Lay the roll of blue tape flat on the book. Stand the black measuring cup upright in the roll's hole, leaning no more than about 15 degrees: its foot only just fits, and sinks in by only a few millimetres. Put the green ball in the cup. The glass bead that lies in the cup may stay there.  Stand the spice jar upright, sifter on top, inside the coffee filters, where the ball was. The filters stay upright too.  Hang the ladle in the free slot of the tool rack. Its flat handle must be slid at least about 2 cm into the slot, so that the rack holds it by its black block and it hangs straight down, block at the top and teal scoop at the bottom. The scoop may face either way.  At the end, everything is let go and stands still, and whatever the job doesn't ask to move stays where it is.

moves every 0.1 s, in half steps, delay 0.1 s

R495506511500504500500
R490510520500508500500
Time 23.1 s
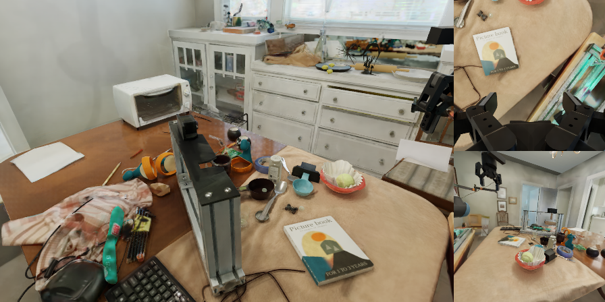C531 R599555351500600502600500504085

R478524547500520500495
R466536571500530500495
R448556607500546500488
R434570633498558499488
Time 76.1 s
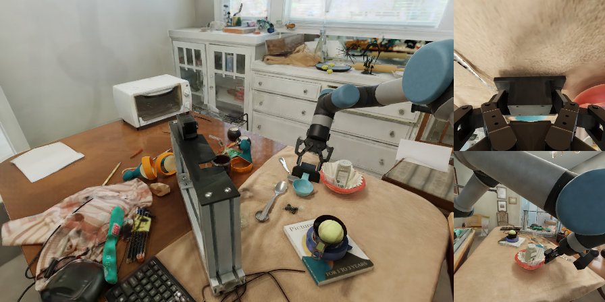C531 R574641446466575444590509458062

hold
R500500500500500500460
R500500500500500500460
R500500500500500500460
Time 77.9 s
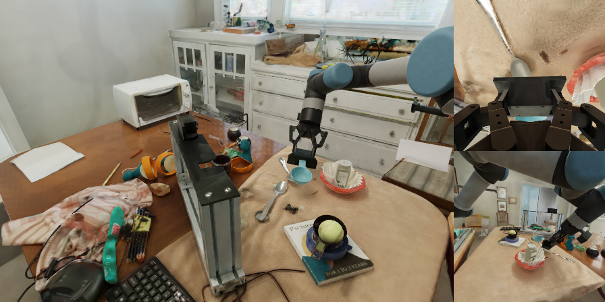C531 R565623442478581446596509475051

R425400400571402499490
R419404394574396506490
R416406392576394514490
R414406391575394520490
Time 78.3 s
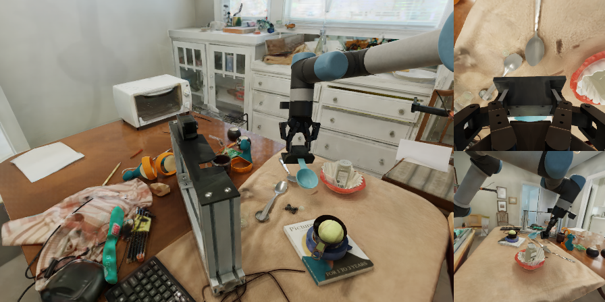C531 R556612431496594466598510517051

R414406388573394531490
R414406388569394537490
R412406387564394544490
R411406385560394551490
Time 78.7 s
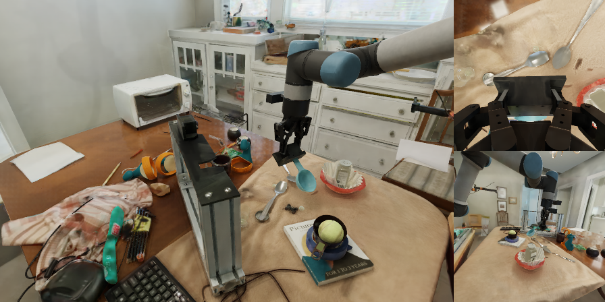C531 R546603418494600493579509560051

R410406383553394559490
R408406382548396563490
R409404381538396568490
R407404380532396571490
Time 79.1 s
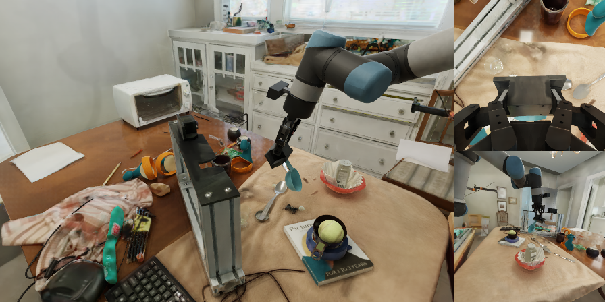C531 R534593404471595507544507590051

R410404379522398575490
R413406381515400575490
R424414395508412568490
R433420407502422562490
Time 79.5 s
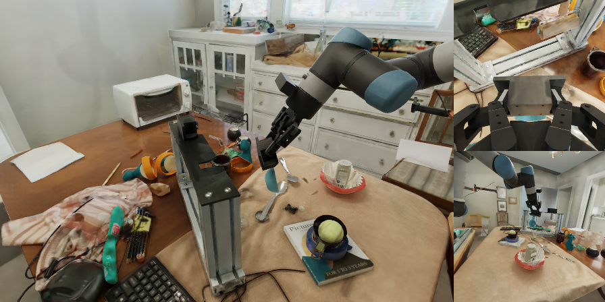C531 R523583389442582496500504600051

R448436428500440549490
R462448446499454537490
R476462466499472525490
R487474483499484513490
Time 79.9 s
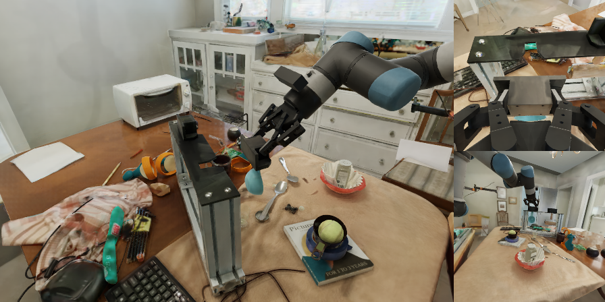C531 R516576379430568478471501596051

R494484494500492507490
R498488499
R501492503
R501492503
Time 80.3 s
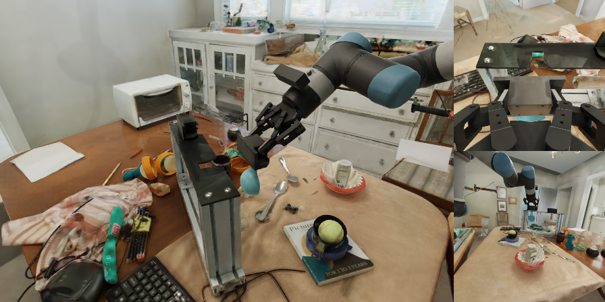C531 R515574377428565474466501594051

R502494504
R501494503
R501496503
R501496503
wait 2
